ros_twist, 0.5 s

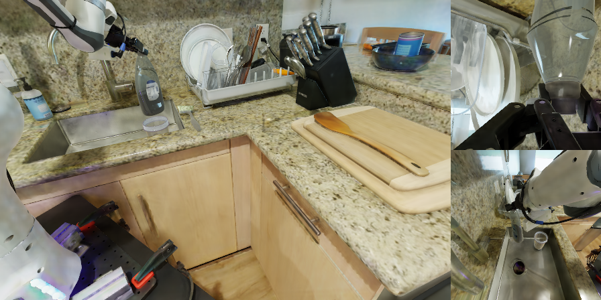R 649 416 384, 83 3 -56, -5 100 -2, 31. Camera 44 -436 522, 66 51 -55, 57 -82 -7

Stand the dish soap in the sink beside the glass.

twist: {linear: {x: -0.036, y: -0.033, z: -0.132}, angular: {x: 0.04, y: -0.08, z: -0.11}}
gripper: {position: 0.000}
